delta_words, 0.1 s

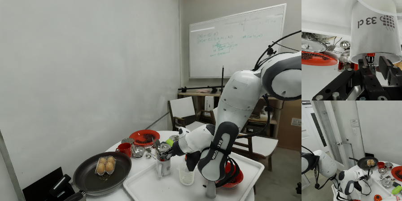R 39 499 708, -61 64 47, -59 3 -81, 25. Camera 606, -2 24 97, 100 6 0

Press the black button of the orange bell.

R right 24 up 29 away 5 tipnear 4 tipright 5 close 25
